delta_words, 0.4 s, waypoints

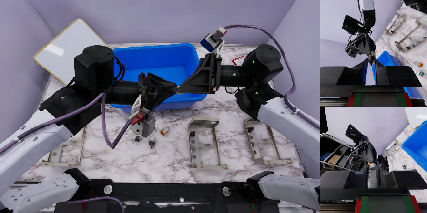R 63 387 263, -100 -7 0, -6 85 52, 23. L 31 385 251, 98 19 1, -17 88 -45, 21. Camera 715, 1 89 47, 100 -1 0

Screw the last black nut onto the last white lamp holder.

R right 2 down 10 near 2 tipnear 35 ccw 5 tipleft 1 close 6 L down 10 near 3 tipaway 33 cw 7 tipleft 1 close 21
